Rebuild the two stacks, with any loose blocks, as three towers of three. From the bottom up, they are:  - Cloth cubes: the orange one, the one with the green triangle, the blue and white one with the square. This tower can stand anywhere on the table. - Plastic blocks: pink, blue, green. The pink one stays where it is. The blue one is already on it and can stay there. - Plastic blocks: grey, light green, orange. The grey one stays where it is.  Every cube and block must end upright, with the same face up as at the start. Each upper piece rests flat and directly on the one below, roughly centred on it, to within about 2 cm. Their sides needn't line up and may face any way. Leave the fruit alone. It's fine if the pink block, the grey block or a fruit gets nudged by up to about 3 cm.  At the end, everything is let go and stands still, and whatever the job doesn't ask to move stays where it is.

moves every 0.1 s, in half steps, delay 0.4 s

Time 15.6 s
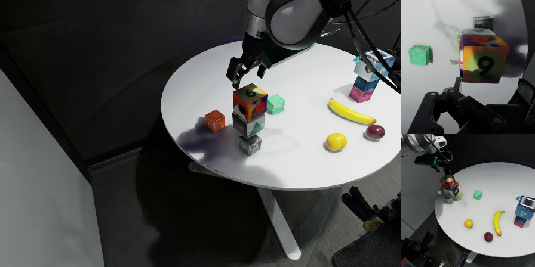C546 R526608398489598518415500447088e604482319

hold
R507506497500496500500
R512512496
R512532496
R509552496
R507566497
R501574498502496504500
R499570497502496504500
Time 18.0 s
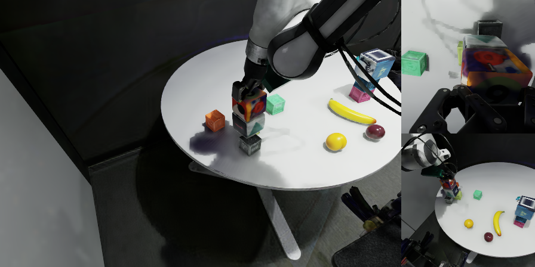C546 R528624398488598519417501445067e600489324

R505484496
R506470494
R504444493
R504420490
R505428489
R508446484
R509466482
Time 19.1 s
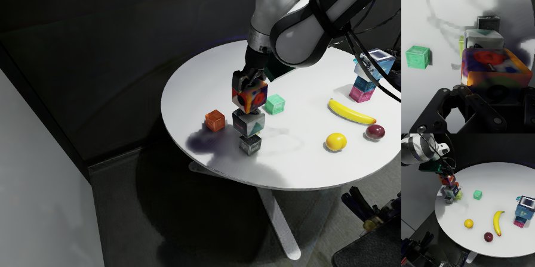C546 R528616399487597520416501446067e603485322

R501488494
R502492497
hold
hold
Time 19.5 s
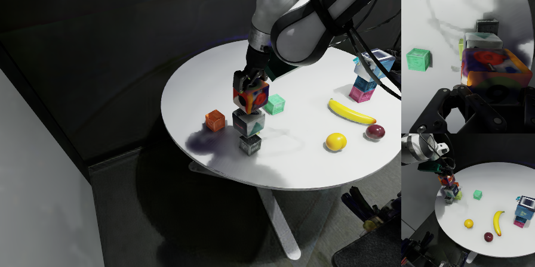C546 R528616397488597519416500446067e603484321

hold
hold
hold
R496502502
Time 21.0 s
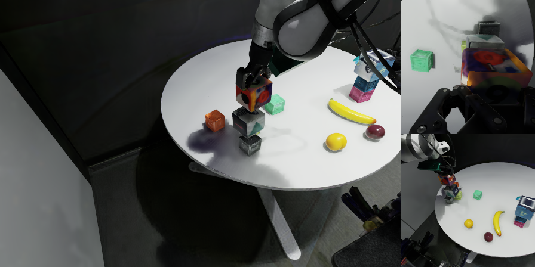C546 R531614399489598518415500447067e605483321

R555544586502514501490
R554546587503514502490
R551546588503514502490
R552546586503516502490
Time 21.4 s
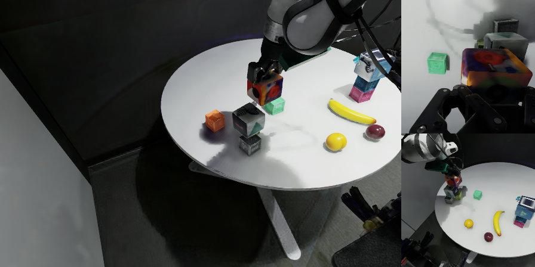C546 R541616406491598518412501453067e607484324

R552546586503516502490
R551546588504514500490
R551546588504514500490
R553546589504514500490
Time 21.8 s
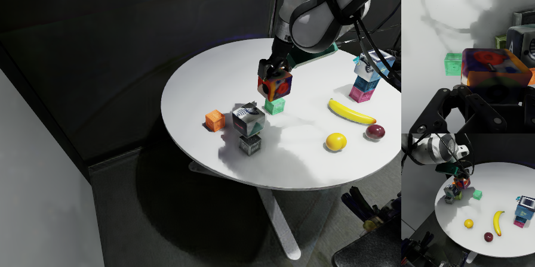C546 R551621416492598519408500460067e610488329

R554546587504514500490
R556548589503514499490
R556548589503514499490
R556548589503514499490
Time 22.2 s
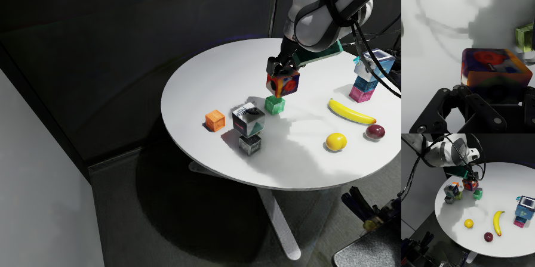C546 R561626426494598519405500468067e611493334

R557548587501514498490
R560550586501514498490
R560550586501514498490
R560552586501514498490
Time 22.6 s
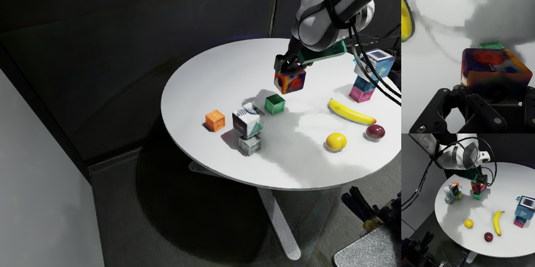C546 R570631436495598521403500475067e614499339

R558552585501514498490
R556556584501514498490
R556560584502514497490
R554562580502512497490
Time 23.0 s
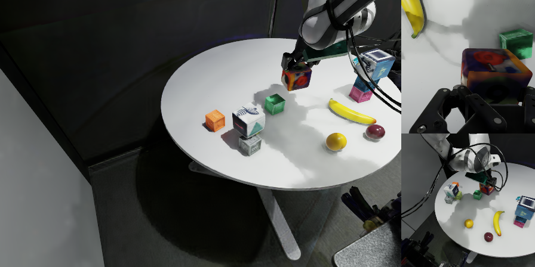C546 R580636447496598521401499483067e617507344

R536550564502508497490
R527552555
R520550548
R519548545
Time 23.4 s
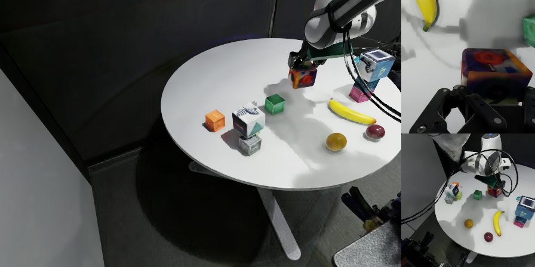C546 R589642456497598521400499491067e619516348

R518546539
R517542537
R512534531
R507532523
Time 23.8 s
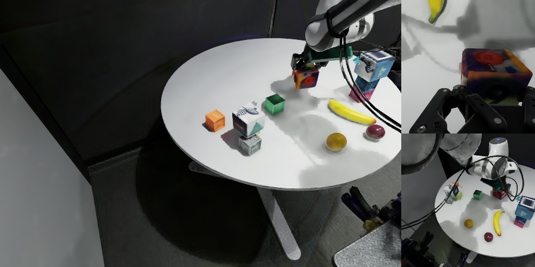C546 R594647462498598521400499494067e621525351

R503530518
R500530514
R499532513
R500532512
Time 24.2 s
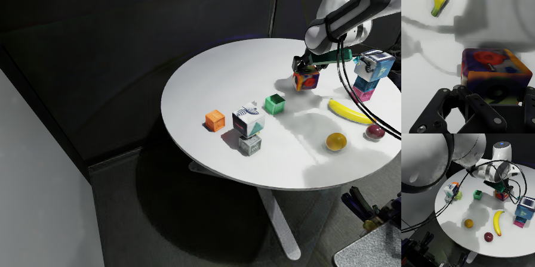C546 R597652465498598521400499495067e622531352

R500526512
R499520509
R499514509
R499512509
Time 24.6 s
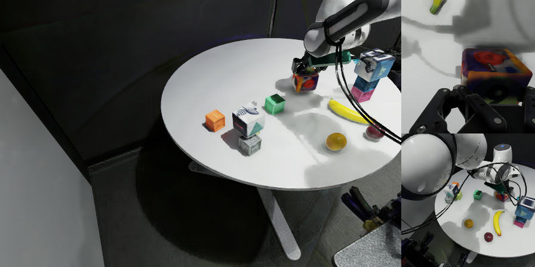C546 R597654466498598522400499495067e622534352

R499510509
R499512509
R499512506
R500510504
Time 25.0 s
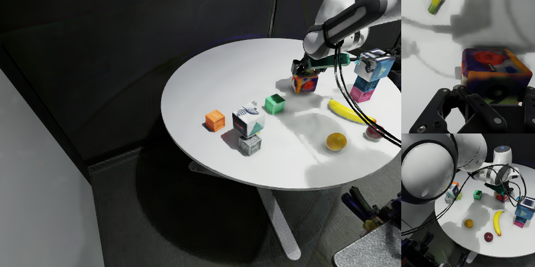C546 R597656466498598522400499495067e622537352

R500506504
hold
hold
hold
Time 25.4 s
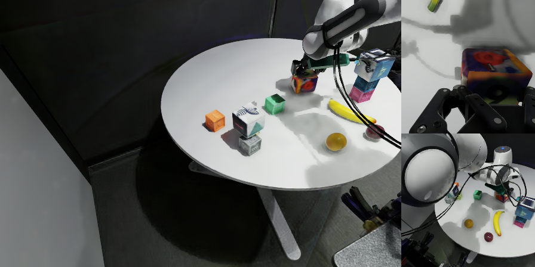C546 R597657467498598522400500494067e622538352

hold
hold
hold
hold
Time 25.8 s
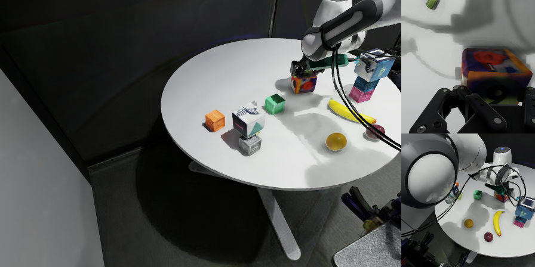C546 R597657468499598522400500494067e621540352

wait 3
R499498497498500499522
R499498497498500499521
R499498497500500500521
R500496500500500500514
R499472497500500500505
R500448496
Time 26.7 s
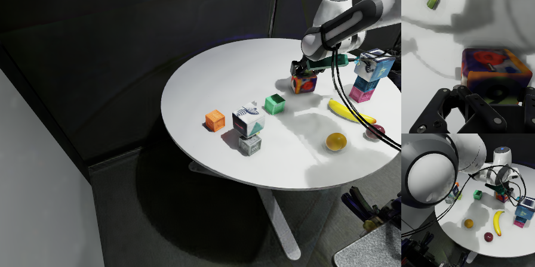C546 R597657468499598522400501494070e621540352

R491426485
R484414469498496499500
R465424443497492501500
R451436423496488500500
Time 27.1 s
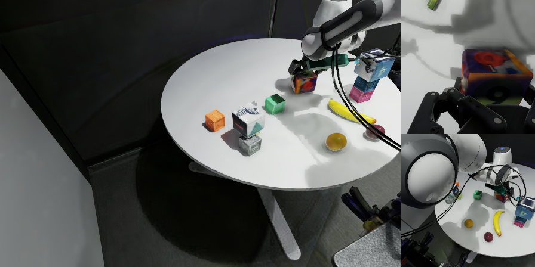C546 R597657468499598522400501494088e621539352

R441450409497484501500
R435460403498484499500
R433466402500482500500
R434466401500482500500
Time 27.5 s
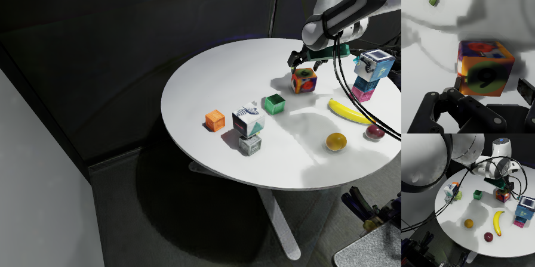C546 R594647467499597523400501492088e620530351

R457472424500486500500
R457472424500486500500
R455470425500484500500
R444470416502482501500
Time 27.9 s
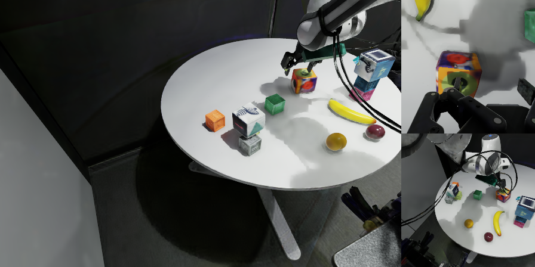C546 R583643457497598521401500485088e616520348

R453472431502486501500
R449472426503486499500
R447470425503484499500
R440468418503484499500
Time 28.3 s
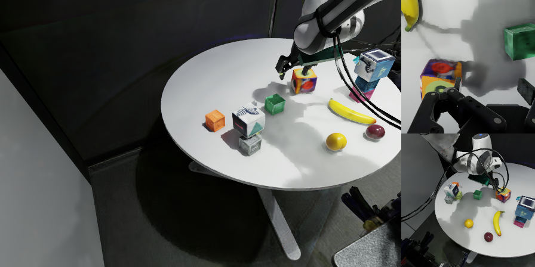C546 R576641449496598520402500480088e613513346

R455472432502488501500
R452470430502488501500
R448470428503488502500
R439470420503486502500
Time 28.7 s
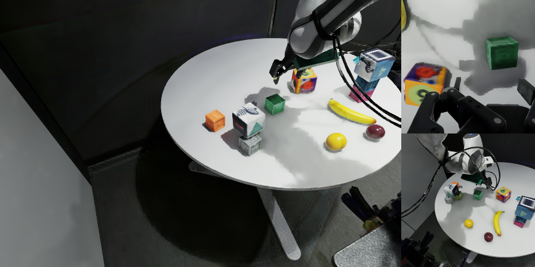C546 R568639441495598520404501473088e610508343

R452474433503490502500
R450472429502490501500
R447470425502488501500
R439468420502486501500
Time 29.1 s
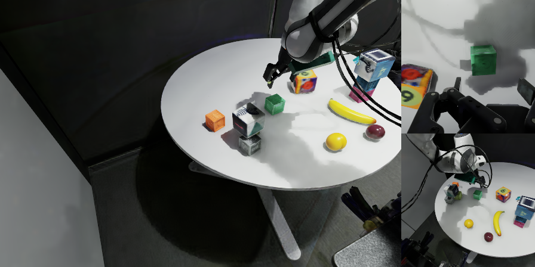C546 R561637433494598520406501467088e608504339

R452472433503490502500
R450472432503490502500
R448472428503490502500
R441470421503488502500
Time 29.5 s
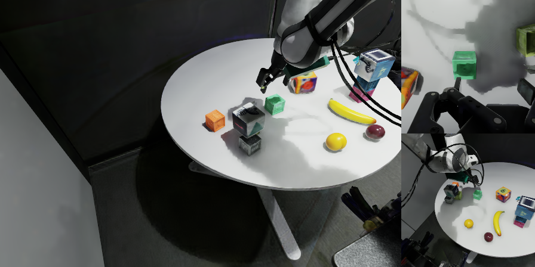C546 R553635425493598519408501461088e605500336

R454474434503490502500
R450474432503490502500
R456476435503490502500
R456476435503490502500
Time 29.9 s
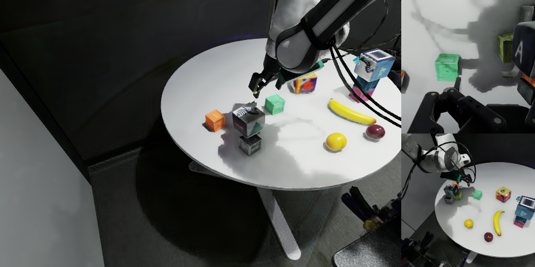C546 R545634417492598519410501456088e602497333

R458478439503490502500
R466478448502492504500
R472482454502494504500
R479486461
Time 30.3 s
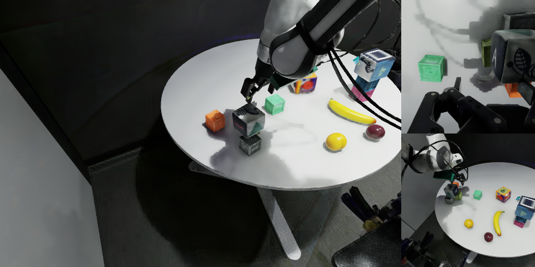C546 R537632409491598518413501451088e599495329

R482488465503496502500
R482490465
R481490467503496502500
R482490468
